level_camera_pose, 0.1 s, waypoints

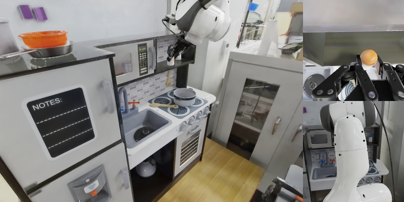R 94 200 790, -40 77 50, 77 -1 64, 32. Camera 458, -1 49 87, 100 3 0
R523550447460577550577499564032

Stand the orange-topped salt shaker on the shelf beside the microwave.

R520553453459577549577499564001
